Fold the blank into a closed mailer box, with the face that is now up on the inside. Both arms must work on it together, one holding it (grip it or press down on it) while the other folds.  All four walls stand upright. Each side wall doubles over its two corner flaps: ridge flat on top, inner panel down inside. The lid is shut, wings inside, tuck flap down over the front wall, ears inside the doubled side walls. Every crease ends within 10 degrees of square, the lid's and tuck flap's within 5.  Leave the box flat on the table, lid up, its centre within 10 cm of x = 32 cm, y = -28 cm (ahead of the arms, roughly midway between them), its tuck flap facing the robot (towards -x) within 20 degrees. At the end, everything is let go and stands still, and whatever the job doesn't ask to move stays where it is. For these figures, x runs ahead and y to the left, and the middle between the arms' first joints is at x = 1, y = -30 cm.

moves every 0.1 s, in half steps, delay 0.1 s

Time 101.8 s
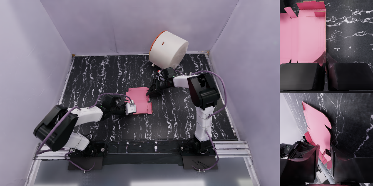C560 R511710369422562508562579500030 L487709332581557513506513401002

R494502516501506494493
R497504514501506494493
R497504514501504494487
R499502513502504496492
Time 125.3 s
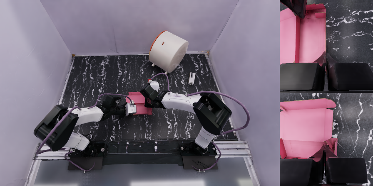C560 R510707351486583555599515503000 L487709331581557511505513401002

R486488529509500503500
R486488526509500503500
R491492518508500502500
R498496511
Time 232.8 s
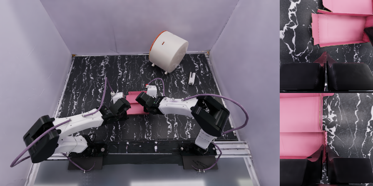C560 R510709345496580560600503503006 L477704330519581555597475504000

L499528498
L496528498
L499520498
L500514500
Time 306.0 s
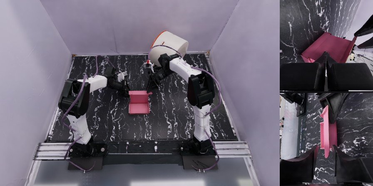C560 R507684361415543469500559581037 L489697360581558502558419505000

R480498506513502501492
R480500506511502502494
R487500506510502501500
R494500506507502500487
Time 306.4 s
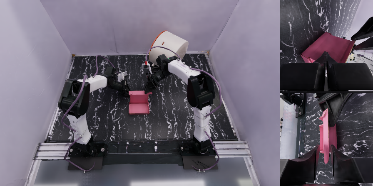C560 R504684360415543470500557582029 L489697360581558502558419505000

R498496508507502500488
R501492504509502499486
R501490502510502501494
R500490500510502501493
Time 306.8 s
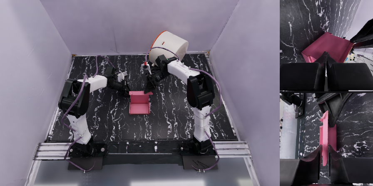C560 R503685361415543470500557582011 L489697360581558502558419505000

R501488497507502500500
R499486496507500500491
R501486494507500500494
R501488494507500500500
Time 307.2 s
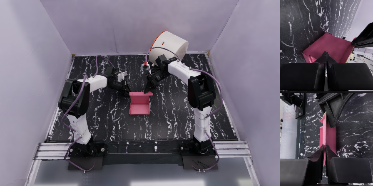C560 R503683360414543471501557582003 L489697360581558502558419505000

R502494496507500500500
R502498499506500498500
R502498499506500498500
R502498499506500498500
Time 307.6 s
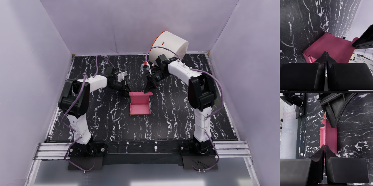C560 R503683359414543471500557582001 L489697360581558502558419505000

R502498499507500500500
R501498502506502498500
hold
R501498504
hold
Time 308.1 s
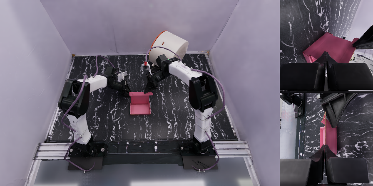C560 R503683359415544472501554584001 L489697360581558502558419505000

hold
hold
hold
hold
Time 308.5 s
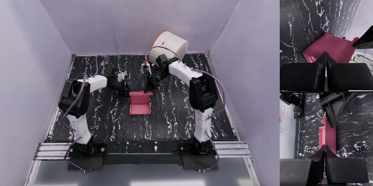C560 R503683359415544473501554584001 L489697360581558502558419505000

L471496507
L443494512
L419482508507496510500
L405468506514492517500
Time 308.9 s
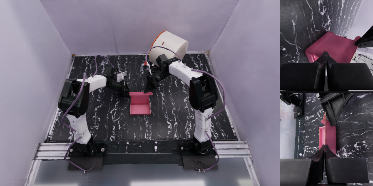C560 R504683359415544473501554584001 L483697361580560503560420505000

L423462496517494518500
L447448482525494527514
L467444469529492533507
L474450457531488539509
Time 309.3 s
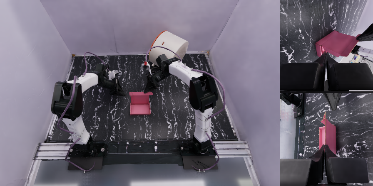C560 R504683359415544473501554584001 L474692361573567512567426501010

L477452455532486544500
L476456461530480545508
L471462467528476546506
L479472473527474544510
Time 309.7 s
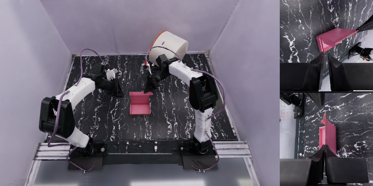C560 R504683359415544473501554584001 L473684353559576528581442489014

L487478480527472544507
L496482486527470544511
L496484491528468546507
L493482493532466544511
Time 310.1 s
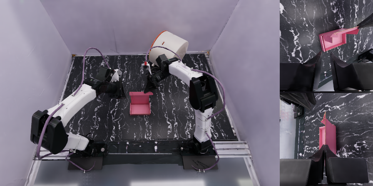C560 R504683359415544473501554584001 L476681349541582541591461486027

L491474497533466543507
L489464502538466542511
L490456507541464540507
L499464524538468532500
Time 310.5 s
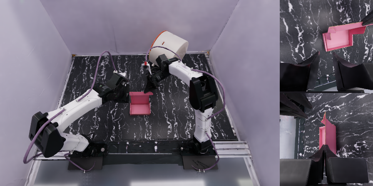C560 R504683359415544473501554584001 L479680344521582554598484487039

L502478539532470522500
L502496547524472518500
L498496540518476509500
L506488534518480505500
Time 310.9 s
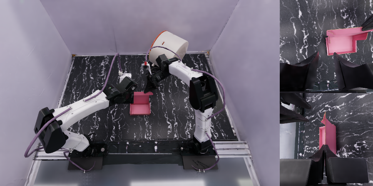C560 R504683359415544473501554584001 L481682347506579561600497493039

L511478534520484501500
L514478536519484499500
L514484532519486499500
L514486532517486501500
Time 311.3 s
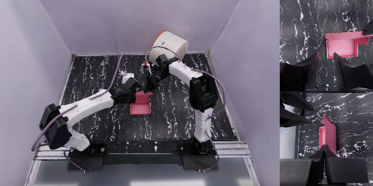C560 R504683359415544473501554584001 L482682349503577563600501495039

L514484532519488499500
L516482531518488498500
L509480528517488496500
L507476524516488494500
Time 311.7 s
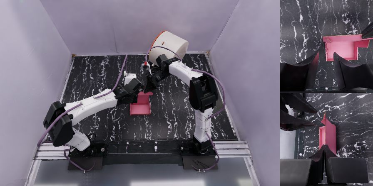C560 R504683359415544473501554584001 L484684350501576565600503496039

L504474524514488496500
L503474522514488496500
L502476521514488496500
L499480517512490497500
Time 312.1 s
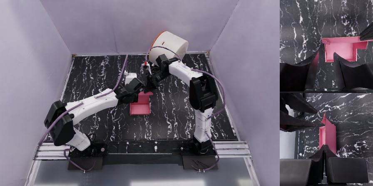C560 R504683359415544473501554584001 L485683351500575566600503497039

L501482516509492496500
L502484513507494496500
L503488508505496497500
L499496503
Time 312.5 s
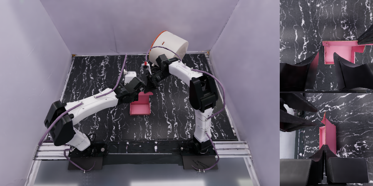C560 R504683359415544473501554584001 L485680353499572569600501501039

hold
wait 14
L498510504
L498516511
L498524518
